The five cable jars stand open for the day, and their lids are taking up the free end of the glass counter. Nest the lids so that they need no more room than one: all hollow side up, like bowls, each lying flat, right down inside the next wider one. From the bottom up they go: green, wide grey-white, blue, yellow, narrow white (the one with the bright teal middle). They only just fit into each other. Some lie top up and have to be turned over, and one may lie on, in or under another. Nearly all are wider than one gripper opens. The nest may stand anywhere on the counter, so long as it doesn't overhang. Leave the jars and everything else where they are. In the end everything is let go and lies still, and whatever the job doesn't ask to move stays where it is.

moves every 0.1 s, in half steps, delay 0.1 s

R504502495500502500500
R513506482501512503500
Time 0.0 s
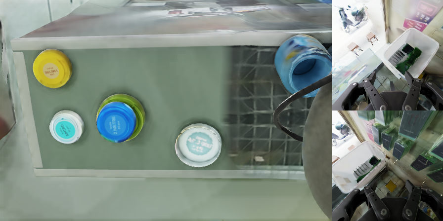C614 R629603322533587537572502430087 L492604448530588537574503432088

R527512462499524506500
R541518437499538511500
R552526414500550513500
R557530392504562515500
R556536372503570517500
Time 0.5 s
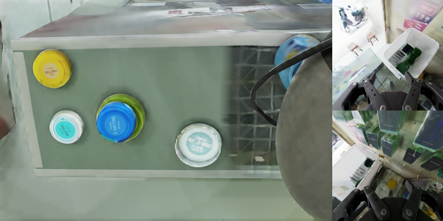C614 R638607307536589527547508412087 L492604448530588537574503432088

R552540352504578520500
R544544335504586520500
R531546320506594520500
R513548312509600519500
R496548306510602520500
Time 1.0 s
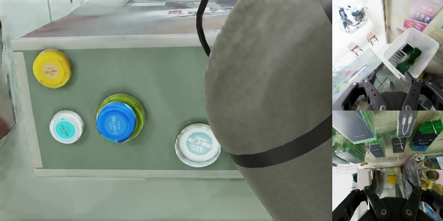C614 R647616270534594506480514403087 L492604448530588537574503432088

R477550304511604519500
R457548305511604519500
R437548314512606517500
R421546326512604517500
R409544340511600514500
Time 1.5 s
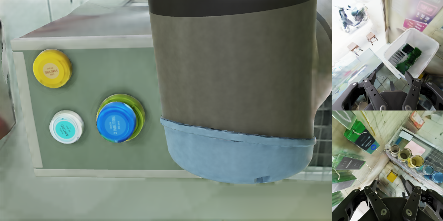C614 R639626231521598494418514444087 L492604448530588537574503432088

R399540358512594512500
R395538376510588511500
R395534395511582510500
R403530415509572509500
R412526434508562506500
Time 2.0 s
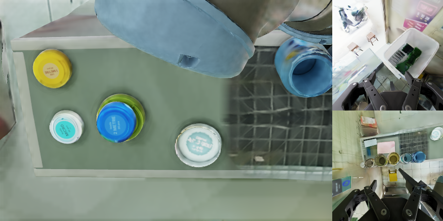C614 R616634201507599492401508512087 L492604448530588537574503432088

R426522450506550505500
R443516466505538504500
R465510479503524504500
R484504492501510503500
R496502498
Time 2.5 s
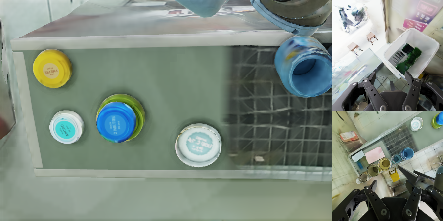C614 R603638192501600495410504543087 L492604448530588537574503432088

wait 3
R498500495500504500500
R493498477500514500500
R485494451500530500500
R475488422501548498500
R459488399503562499500
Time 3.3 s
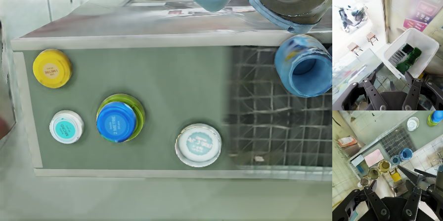C614 R600637185500600495418503557087 L492604448530588537574503432088

R440490374503576499500
R417494357503586499500
R389500342501596498500
R359506334501604498500
R324516333501608498500
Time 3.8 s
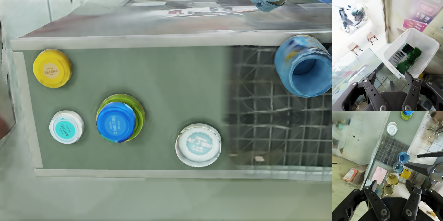C614 R583636157499600497464502593087 L492604448530588537574503432088

R292524340501612498500
R258534356501614498500
R234542379501614498500
R212550407501612498500
R204558438501608498500
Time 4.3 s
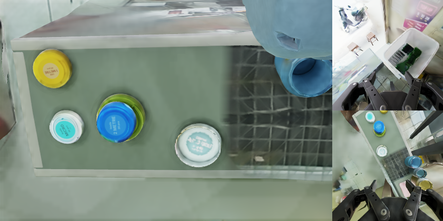C614 R526644123498600499556501583087 L492604448530588537574503432088

R205562470499602497500
R217564500499594497500
R240562522499584497500
R271558536501574498500
R312550542500560500500
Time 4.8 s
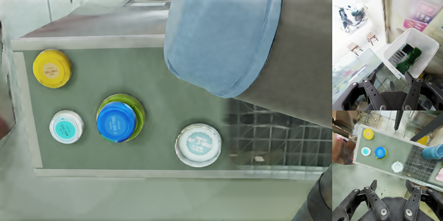C614 R465658122500600500597500525087 L492604448530588537574503432088

R360538540500544500500
R415524526500526500500
R462510511500512500500
R491502500
hold
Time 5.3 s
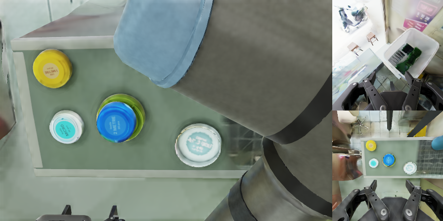C614 R446663128500600500600500504087 L492604448530588537574503432088

hold
hold
R497526492
R492596474
R488688459
R492756456
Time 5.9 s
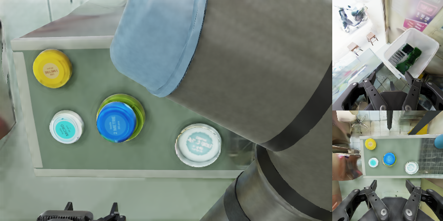C614 R445672125500600500600500504087 L492604448530588537574503432088

R500774471
R507744490
R510668502
R506580505
R504522502
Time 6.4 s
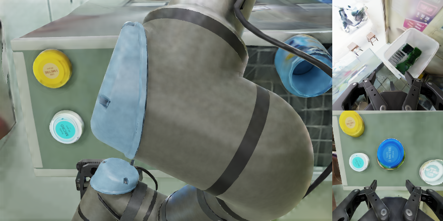C614 R445723121500600500600500504087 L492604448530588537574503432088

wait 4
L494502508
L478510532502494501500
L451522566504488502500
L419536597505480504500
L381550621505474504500
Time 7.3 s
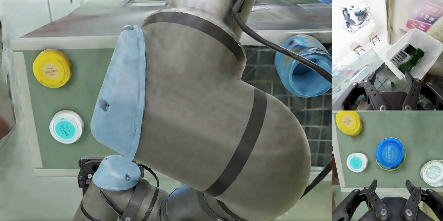C614 R445723121500600500600500504087 L487606455528588539577504436088

L344564634506468507500
L305578638507464508500
L269588626508460511500
L234600605508456511500
L320568559504472506500
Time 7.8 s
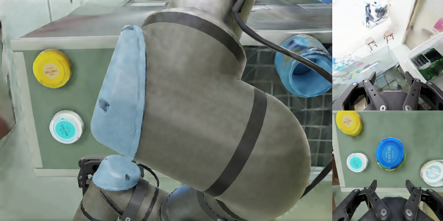C614 R445723121500600500600500504087 L447622484511586549590512459088

L302576535503470508500
L267588512504464511500
L289580507502466510500
L288582476502468510500
L266592443501464512500
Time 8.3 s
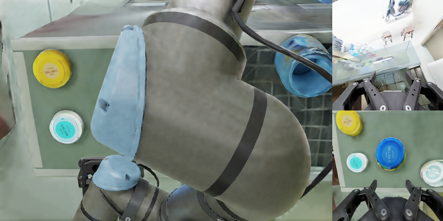C614 R445723121500600500600500504087 L399640490492585552597520484088

L289586445502466510500
L305584417499466511500
L299590381499462513500
L318584388498466510500
L343578373498468508500
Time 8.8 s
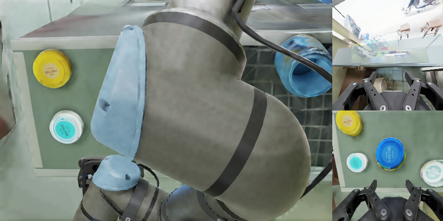C614 R445723121500600500600500504087 L351660471470583547595529511088

L349582347498466510500
L367574360496468509500
L395568356496470509500
L405566340494470508500
L388588282493460510500
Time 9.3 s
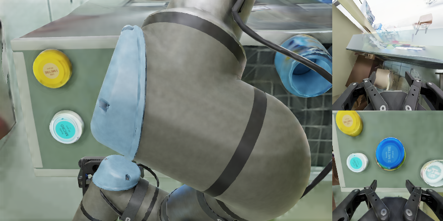C614 R445723121500600500600500504087 L319678437452581534586536535088

L420574303494464508500
L448562328495468506500
L467548359496474505500
L480534396496482505500
L490522436496490503500
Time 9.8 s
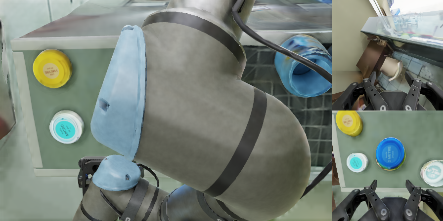C614 R445723121500600500600500504087 L307691400442579518574542552088

L496510471
L499502493
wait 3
L495500491
L480500468498494504500
L457502431497488507500
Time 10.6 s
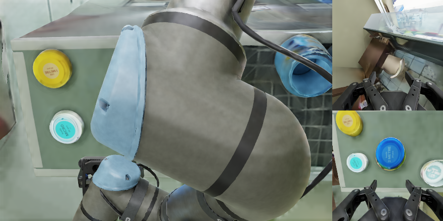C614 R445723121500600500600500504087 L306692396441579516573543553088

L436502388494482513500
L423502344492478516500
L417504304489474519500
L421508264486468520500
L437514225483464523500
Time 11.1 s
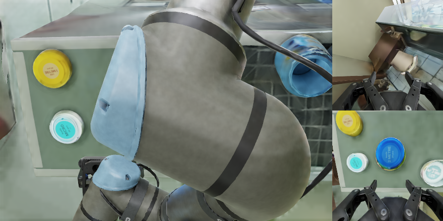C614 R445723121500600500600500504087 L289693359430571499556556561088

L462520190478460523500
L487516293484474515500
L511518280482470514500
L541522243478466514500
L539522266481468513500
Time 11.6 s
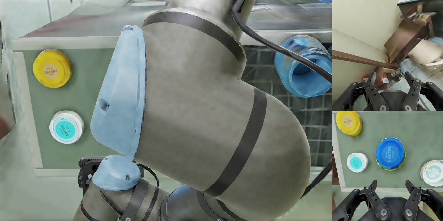C614 R445723121500600500600500504087 L286696301425558469530572563088

L569526267478468509500
L609532244473462511500
L604532268476466509500
L633536288477466507500
L674540281471462504500
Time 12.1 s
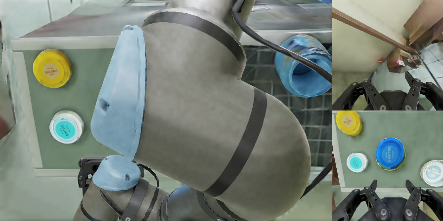C614 R445723121500600500600500504087 L305702253432546443510583555088

L659536303474466503500
L680540333475466502500
L714544342472462498500
L697540358476466500500
L700542390478466496500
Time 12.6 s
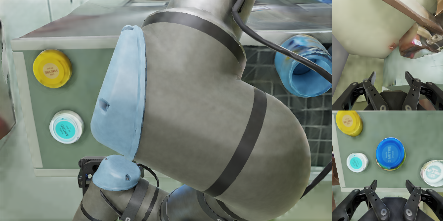C614 R445723121500600500600500504087 L352713208454528416495594534088

L724544409476464495500
L702542418478466494500
L692540449479470492500
L700540466477468492500
L767556468473458487500
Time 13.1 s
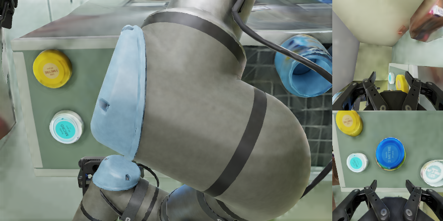C614 R445723121500600500600500504087 L389720194474517405493598519088

L732550494477462487500
L696544510482468487500
L654534520485474491500
L612526520490482493500
L566516515495488496500
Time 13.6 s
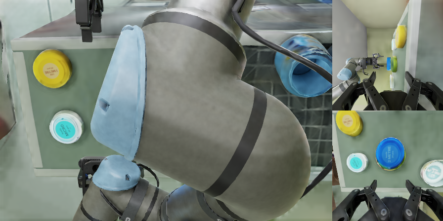C614 R445723121500600500600500504087 L438730194502501400499600501088

L528508506499494497500
L505502503
hold
hold
hold
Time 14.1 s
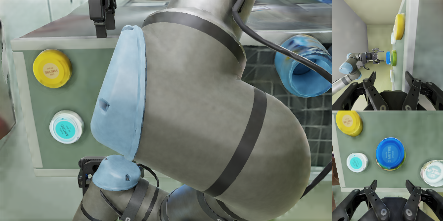C614 R445723121500600500600500504087 L442731195505500400500600500088

R500512500500500500472
R499524502500500500472
R499532502500500500474
R501534503500500500490
R501534503
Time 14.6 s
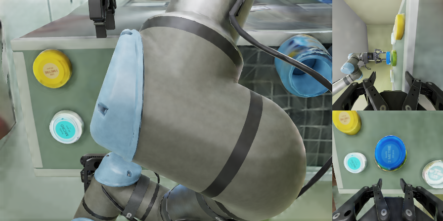C614 R445727121500600500600500504059 L442731195505500400500600501088

R500536504
R500526504
R499526502
R499528502
R499536502
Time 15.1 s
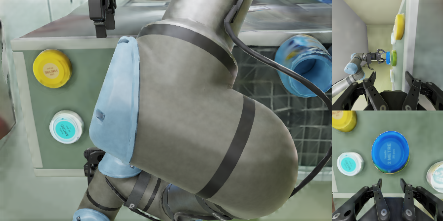C614 R445733121500600500600500504059 L442731195505500400500600501088

R500534500
R499534502
R499532502
R499520513
R497508521
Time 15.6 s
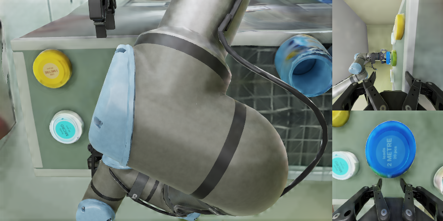C614 R445741121500600500600500504059 L442731195505500400500600501088

R498500532
R496494531
R497496534
R495496533
R495496524
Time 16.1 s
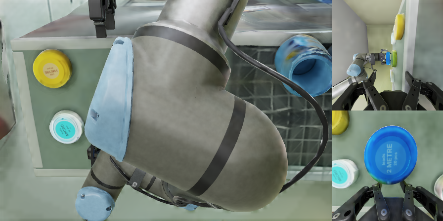C614 R445742128500600501600500504059 L442731195505500400500600501088

R497494525
R497494525
R497494534
R495496533
R495496533
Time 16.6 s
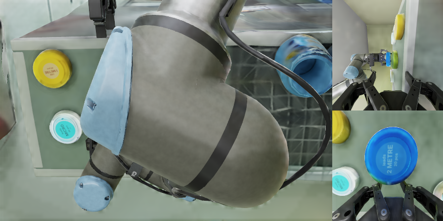C614 R445742135500600501600500504059 L442731195505500400500600501088

R495496533
R497496530
R497496530
R497496530
R495496533
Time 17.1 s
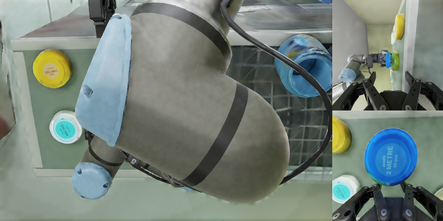C614 R445742142500600501600500504059 L442731195505500400500600501088

R495496533
R497496534
R497494534
R497494530
R495496529
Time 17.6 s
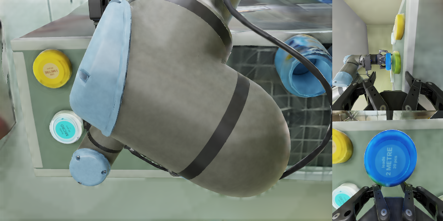C614 R444742150500600500600500504059 L442731195505500400500600501088

R496496531
R497496534
R497496534
R497496530
R496496527
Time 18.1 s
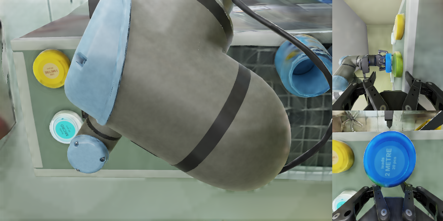C614 R444742156500600501600500504059 L442731195505500400500600501088

R495496524
R496496522
R497492507 L500500500500500500461
R498490495 L500500500500500500461
R499490488 L500500500500500500461
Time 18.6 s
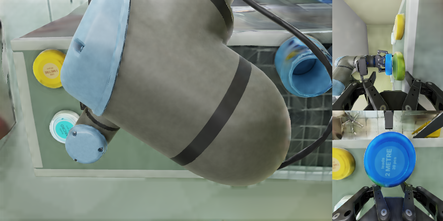C614 R444741160500600500600500504059 L442731195505500400500600501072

R499488493 L500500500500500500477
R499484497 L500500500500500500492
R499482497
R498484499
R500486500
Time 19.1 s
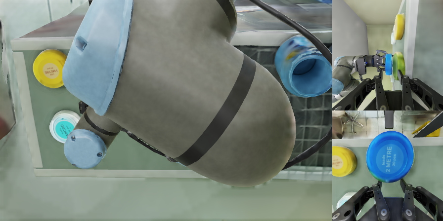C614 R444739159500600500600500504059 L442731195505500400500600501048

R498486499
R500488500
R498490499
R498488499
R498490499
